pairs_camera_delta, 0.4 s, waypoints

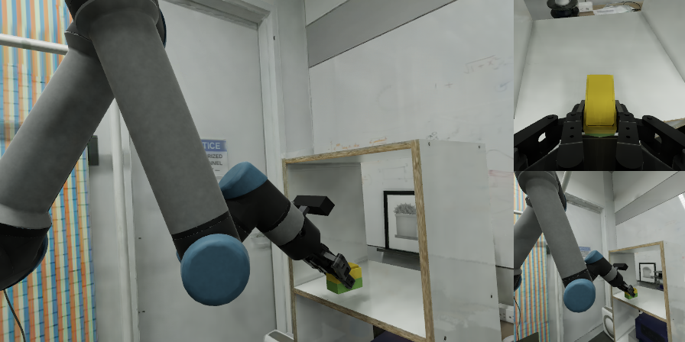R 163 209 566, 68 67 30, 45 -6 -89, 30. Camera 257, -7 -100 3

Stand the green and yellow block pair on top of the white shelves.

position x=-87 y=-107 z=-44 rotation rx=+0.1 ry=+0.1 rz=+0.0 grip=-29
